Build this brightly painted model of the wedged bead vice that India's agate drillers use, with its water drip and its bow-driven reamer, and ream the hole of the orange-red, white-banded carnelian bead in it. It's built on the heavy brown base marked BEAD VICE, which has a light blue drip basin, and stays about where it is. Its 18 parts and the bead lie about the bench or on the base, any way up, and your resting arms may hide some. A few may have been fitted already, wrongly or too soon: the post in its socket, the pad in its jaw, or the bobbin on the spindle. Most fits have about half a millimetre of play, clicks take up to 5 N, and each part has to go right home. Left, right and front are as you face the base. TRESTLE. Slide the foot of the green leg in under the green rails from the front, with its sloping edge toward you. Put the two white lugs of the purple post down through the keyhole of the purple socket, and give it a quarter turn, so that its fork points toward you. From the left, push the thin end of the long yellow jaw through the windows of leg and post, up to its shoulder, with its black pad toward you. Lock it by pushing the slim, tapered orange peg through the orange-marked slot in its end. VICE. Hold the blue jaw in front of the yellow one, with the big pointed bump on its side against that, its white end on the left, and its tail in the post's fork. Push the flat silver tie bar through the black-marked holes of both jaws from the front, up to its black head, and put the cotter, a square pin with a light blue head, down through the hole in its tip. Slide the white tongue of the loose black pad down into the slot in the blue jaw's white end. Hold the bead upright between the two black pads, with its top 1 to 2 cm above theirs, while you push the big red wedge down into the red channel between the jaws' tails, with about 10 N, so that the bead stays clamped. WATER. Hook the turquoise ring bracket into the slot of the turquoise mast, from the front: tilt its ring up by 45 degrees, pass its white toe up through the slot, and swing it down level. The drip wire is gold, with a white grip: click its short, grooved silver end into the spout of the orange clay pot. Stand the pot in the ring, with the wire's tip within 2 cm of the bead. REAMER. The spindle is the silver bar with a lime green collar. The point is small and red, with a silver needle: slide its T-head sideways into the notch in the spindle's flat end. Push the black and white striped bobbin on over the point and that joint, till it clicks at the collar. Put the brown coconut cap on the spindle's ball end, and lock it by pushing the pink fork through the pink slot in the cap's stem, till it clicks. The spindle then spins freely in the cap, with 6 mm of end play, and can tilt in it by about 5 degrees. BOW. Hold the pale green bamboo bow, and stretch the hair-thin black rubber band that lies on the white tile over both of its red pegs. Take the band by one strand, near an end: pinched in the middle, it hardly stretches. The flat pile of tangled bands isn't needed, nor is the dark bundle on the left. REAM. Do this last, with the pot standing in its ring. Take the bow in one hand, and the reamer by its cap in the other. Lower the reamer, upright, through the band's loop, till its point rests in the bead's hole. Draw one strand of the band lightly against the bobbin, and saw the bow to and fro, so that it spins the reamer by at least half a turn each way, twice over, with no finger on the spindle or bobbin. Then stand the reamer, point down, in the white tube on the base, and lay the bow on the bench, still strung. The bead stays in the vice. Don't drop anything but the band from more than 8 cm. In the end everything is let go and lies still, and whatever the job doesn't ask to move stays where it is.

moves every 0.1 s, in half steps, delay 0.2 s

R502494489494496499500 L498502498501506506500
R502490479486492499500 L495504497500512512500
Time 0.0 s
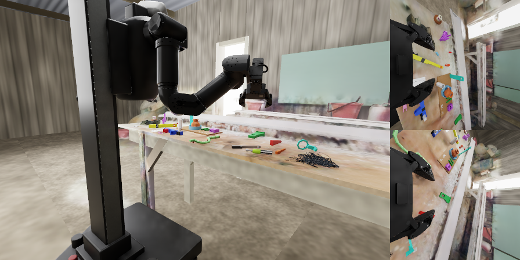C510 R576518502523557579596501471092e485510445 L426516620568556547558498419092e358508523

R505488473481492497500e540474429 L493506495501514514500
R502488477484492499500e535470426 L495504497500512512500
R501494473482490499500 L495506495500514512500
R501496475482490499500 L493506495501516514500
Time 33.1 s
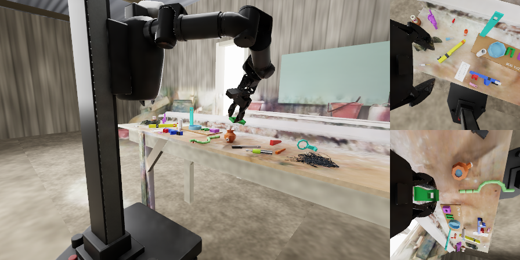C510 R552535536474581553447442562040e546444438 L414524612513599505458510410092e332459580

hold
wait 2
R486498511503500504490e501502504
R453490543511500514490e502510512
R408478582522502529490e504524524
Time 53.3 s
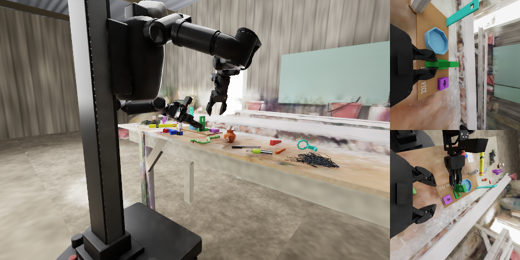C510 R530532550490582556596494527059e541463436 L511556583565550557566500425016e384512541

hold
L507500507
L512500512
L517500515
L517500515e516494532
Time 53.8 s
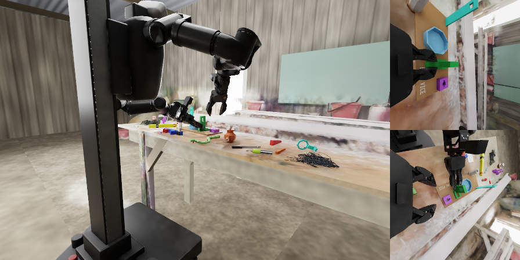C510 R530532550490582556596494527059e541463436 L512556583565550557566500425016e385512542

L510500510e508492533
L508500509
L510500508
L510500510
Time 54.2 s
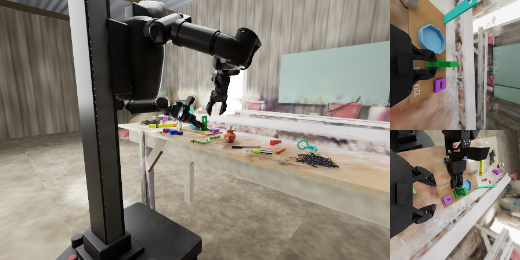C510 R530532550490582556596494527059e541463436 L514556586565550557566499425016e388511546

L505500507e506494523
L505498505e505492526
L507498507
L508498509
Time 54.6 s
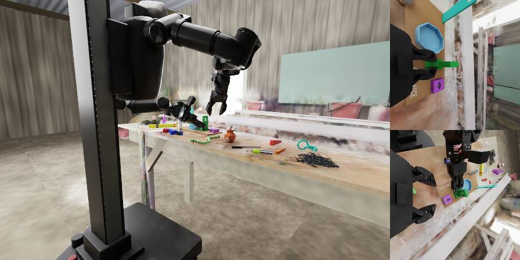C510 R530532550490582556596494527059e541463436 L516556587565550557566499425016e389510548

L508496509
L505496505
L503498504e503496514
L501498504e500496512
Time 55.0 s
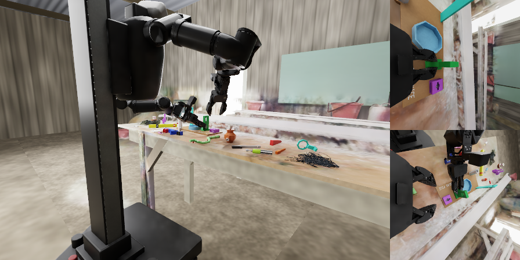C510 R530532550490582556596494527059e541463436 L517556588565550557566500424016e390510550

L501496504
L500496502
L501496504
L501496504
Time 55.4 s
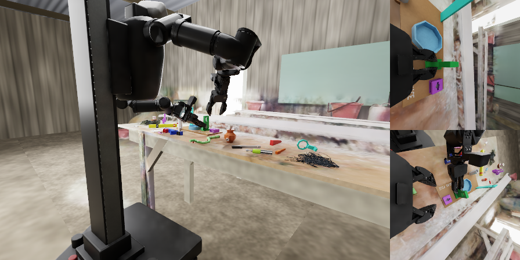C510 R530532550490582556596494527059e541463436 L517556588565551556566500425016e391509552

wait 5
L500498502500500500517
L500498502500500500517
L500502500500500500514
L497510493498502502506
L496510491
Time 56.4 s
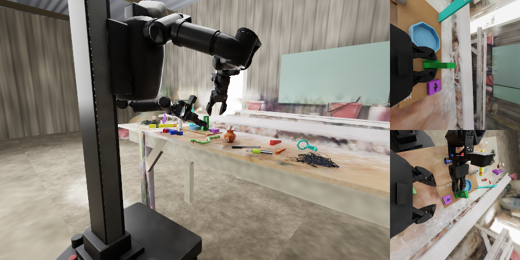C510 R530532550490582556596494527059e541463436 L518554590565549557566500425028e391509552

L499506492
L501504494
L501502496
hold
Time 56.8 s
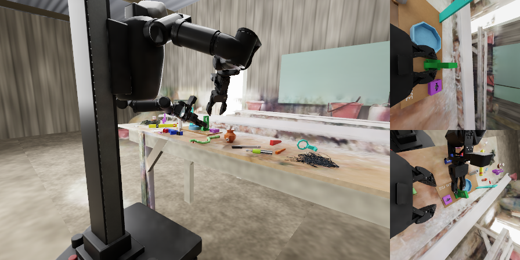C510 R530532550490582556596494527059e541463436 L517555589565550557566500424032e390509552

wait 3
L469476473
L439450448
L419440460493500507500
L414438486486502515500
L427446532490496514500
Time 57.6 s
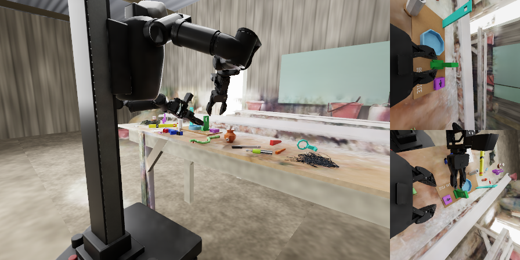C510 R530532550490582556596494527059e541463436 L509550582564553555565500424032e384509552

L439468554494490511500
L442484558494490511500
L461488542497494507500
L464490547497490507500e496500499
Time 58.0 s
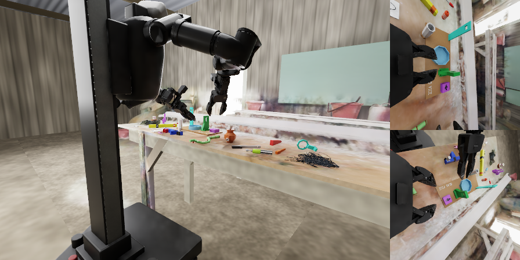C510 R530532550490582556596494527059e541463436 L495543585557564551567500425032e377508555

L457494553494488509500e499502496
L451490566496486509500
L468490547499490504500
L468492549499490504500
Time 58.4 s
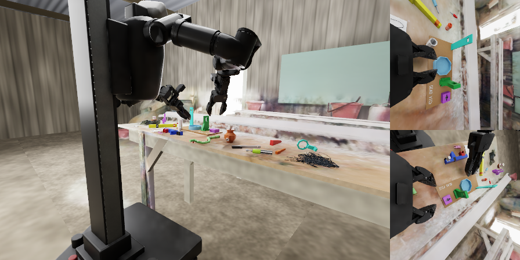C510 R530532550490582556596494527059e541463436 L486542594550570552571502429032e375507556

L460496556495488507500
L452492572498484509500
L469492551499488504500e508502499
L469494551498488502500e509502496
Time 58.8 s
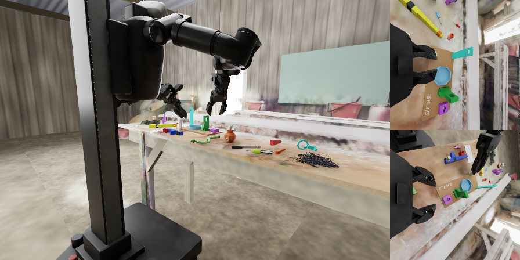C510 R530532550490582556596494527059e541463436 L479541603543574553576503435032e375507558

L462496556495486505500
L454496568495482507500
L472492548498488502500
L470494548498488502500
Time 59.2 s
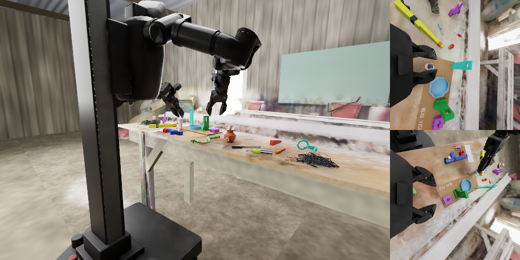C510 R530532550490582556596494527059e541463436 L472541613535577554581505441032e376506559

L462496558497484505500
L452492572499480504500
L470492548498488502500
L468494549498488502500e510498508
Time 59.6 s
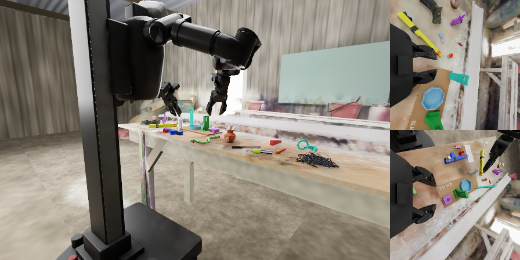C510 R530532550490582556596494527059e541463436 L465540622528579555586505449032e377505562

L462494558496484503500e512496510
L456494567496480501500
L470494546498486500500
L468494547498486500500
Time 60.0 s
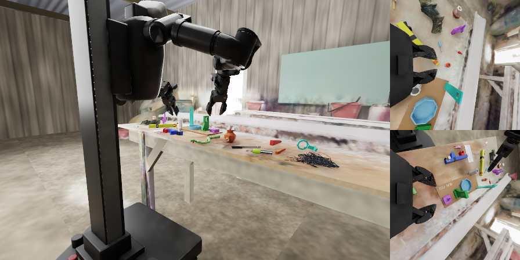C510 R530532550490582556596494527059e541463436 L459540632521581555590506457032e378504564

L462494558496482501500
L452492572498478502500
L468492549500484500500
L468494547498484498500
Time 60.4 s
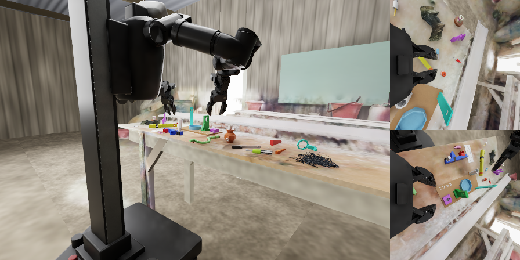C510 R530532550490582556596494527059e541463436 L452540642515582555594505467032e379502568

L462496556496480499500
L452494570496476501500
L470494546498484500500
L468496547498484498500
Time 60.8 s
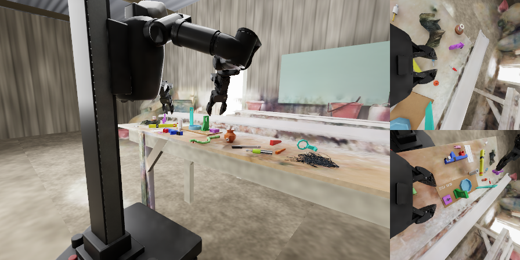C510 R530532550490582556596494527059e541463436 L445539652508584554597504478032e380500571

L462500556497480496500
L455498565497476496500
L470496546498484498500
L479500539498486498500
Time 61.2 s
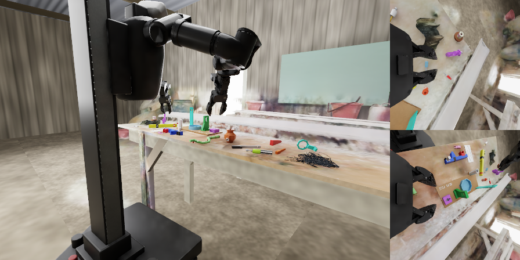C510 R530532550490582556596494527059e541463436 L439540662503585553599503490032e382497576

L481506538498486498500e517490513
L480506536500488498500
L489504527499492496500
L490504522500492498500
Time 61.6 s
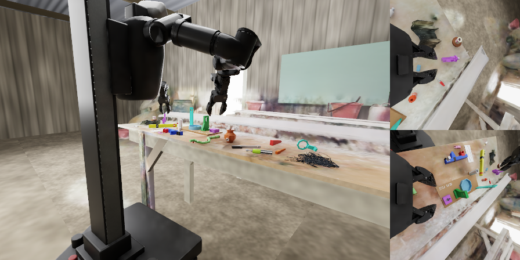C510 R530532550490582556596494527059e541463436 L434541669499586551600502499032e384494579

L488500523500492498500
L491500518500494498500
L489500516
L491500516500494500500
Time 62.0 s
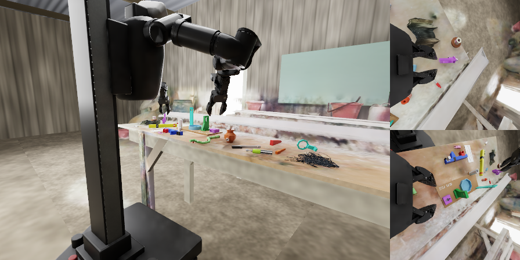C510 R530532550490582556596494527059e541463436 L433542673498586550600500504032e385493580

L491498516500494500500e513496504
L494498513500496498500
L497500507
L495498505
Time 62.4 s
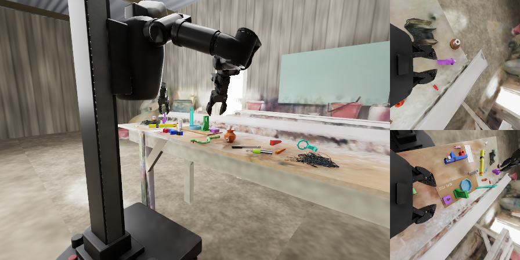C510 R530532550490582556596494527059e541463436 L432543676497587550600500506032e386492581

L497498505
L497498505
L497496505
L496498503
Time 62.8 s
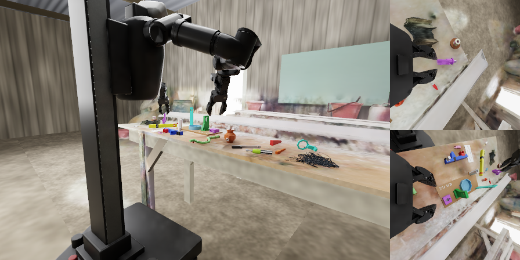C510 R530532550490582556596494527059e541463436 L432543676497587550600499507032e386492581

hold
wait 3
L499508504500498502500
L500518508
L503522507
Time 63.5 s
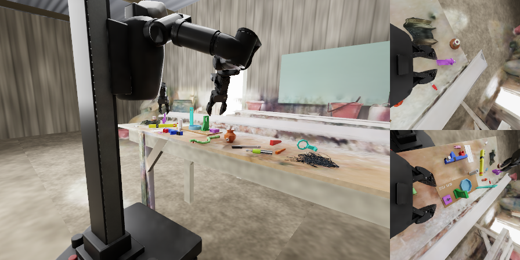C510 R530532550490582556596494527059e541463436 L431543677497587550600499508032e387492582

L501518506
L499514506
L500508502
L500508502
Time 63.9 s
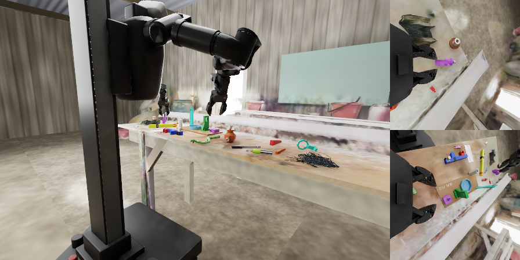C510 R530532550490582556596494527059e541463436 L431547678496587550600500508032e387491582

L503510504
L501510506
L501510506
L501506504
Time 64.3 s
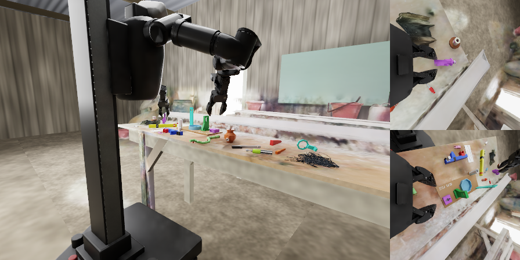C510 R530532550490582556596494527059e541463436 L431548679496587550600500508032e387491583

L502504500
hold
hold
hold
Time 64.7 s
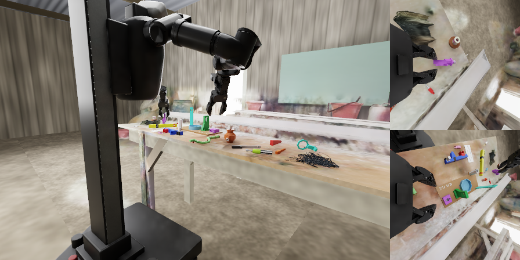C510 R530532550490582556596494527059e541463436 L431550680496587550600500508032e387490583

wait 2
L500500500500498500468
L500500500500498500468
L502500500498500500478
L500500500498500500493
L500500500500500500493
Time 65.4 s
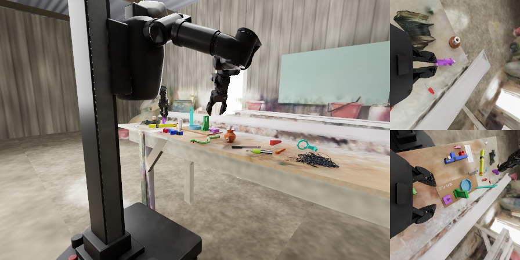C510 R530532550490582556596494527059e541463436 L431549680496587550600500509008e387490583

L500500498500500500493
hold
hold
L500482500
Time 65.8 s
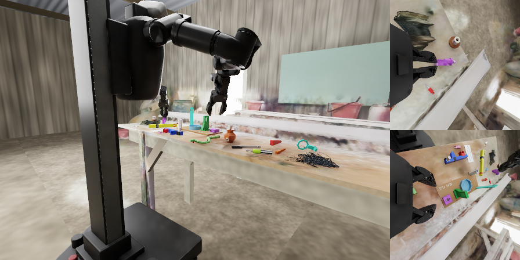C510 R530532550490582556596494527059e541463436 L431549680495587550600500509008e387490583

L500464500
L503452504
L503452504
L503470504
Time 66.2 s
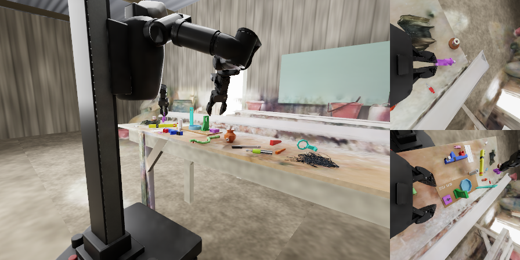C510 R530532550490582556596494527059e541463436 L430545679495587549600501509008e388490584

L503488504
hold
hold
hold
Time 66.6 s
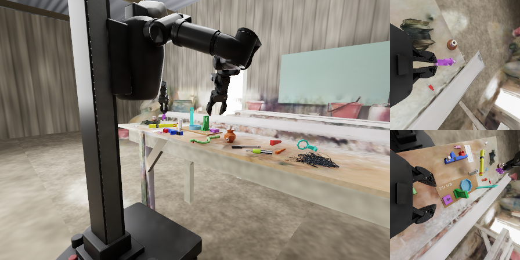C510 R530532550490582556596494527059e541463436 L431541680495587549600500509008e388489584

L516488477497500494493
L530478454496498491493
L538474444496498489493
L540478444496500491493
L541478446496500491493
L543480445496500491493
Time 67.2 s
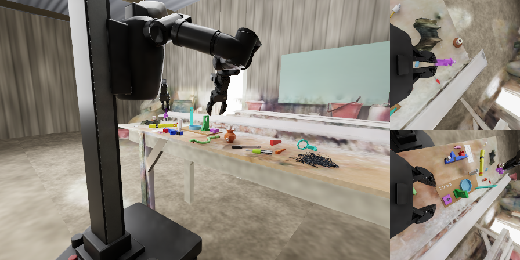C510 R530532550490582556596494527059e541463436 L437536671500588547599495510008e389492581

L541478446496498491493
L523488441496500503493e386440552
L528496434496504503493
L538486440497502496493
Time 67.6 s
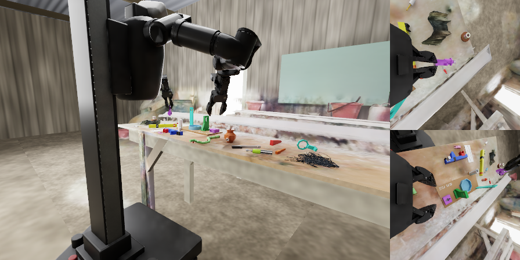C510 R530532550490582556596494527059e541463436 L446530660508590544598485513008e378490583

L539480446497500493493
L539480448497502493493
L541482446497502493493
L543482445497500493493
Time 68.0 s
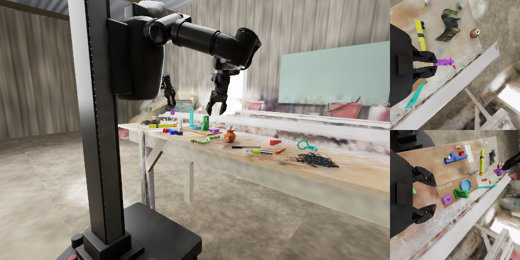C510 R530532550490582556596494527059e541463436 L454527648512591540597481513008e370483588

L541482446497500493493
L541480446496500491493
L543480445496500491493
L543482445496500491493
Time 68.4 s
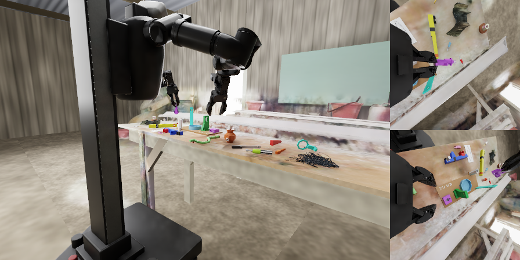C510 R530532550490582556596494527059e541463436 L463523637518591537596475515008e370480591

L543482445496500491493
L544484443494500489493e519486513
L546482443494500489493
L545482445496500491493
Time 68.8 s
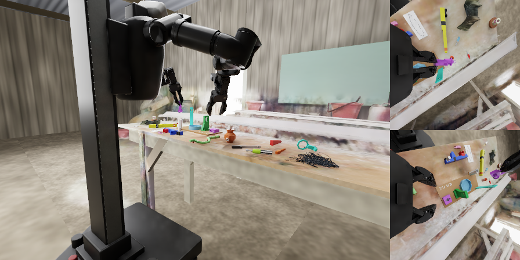C510 R530532550490582556596494527059e541463436 L472519626524591534593469517008e373478592

L548484442496500489493
L549484444494500489493
L549484444493500487493e531498504
L549484444493500487493
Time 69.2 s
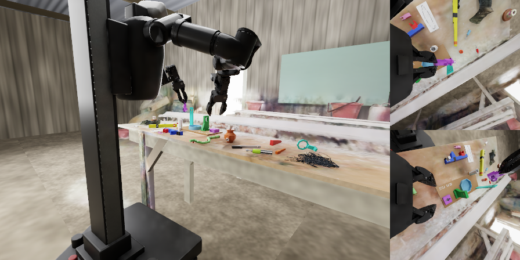C510 R530532550490582556596494527059e541463436 L481516615531590531590462519008e378478593

L546486443494500489493
L548486442493498487493
L550486442493498485493e535496502
L548490442491500485493e533490504
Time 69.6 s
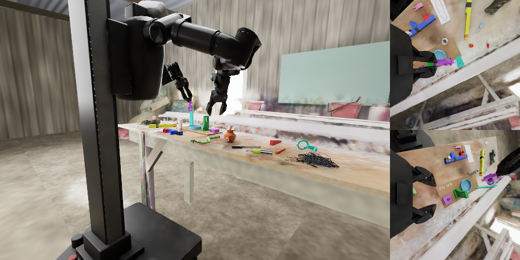C510 R530532550490582556596494527059e541463436 L491512604539588527586455522008e385479592

L549488446493500487493
L551488446493498485493
L553490445493500485493
L551494446491500483493e535502491
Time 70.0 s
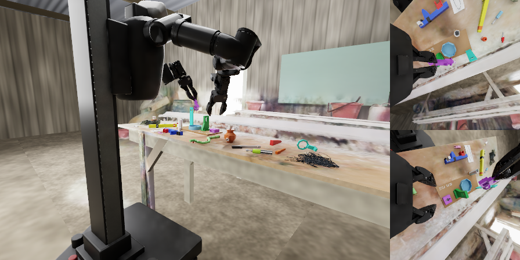C510 R530532550490582556596494527059e541463436 L501509593548584523581447526008e392480592

L551496448491498483493e535500491
L546494453493498485493
L533498467494500491493
L524504477495498493493
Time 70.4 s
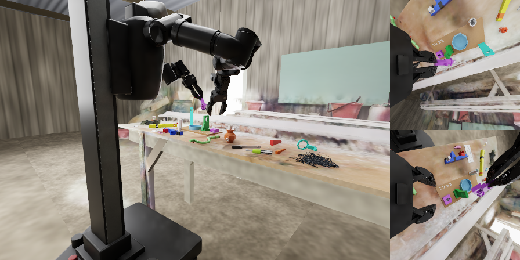C510 R530532550490582556596494527059e541463436 L512507583558579519573439530008e399481589

L527502479497498493493e520496496
L524502477497500494493e520492500
L519500484499500496493
L516500487497498496493
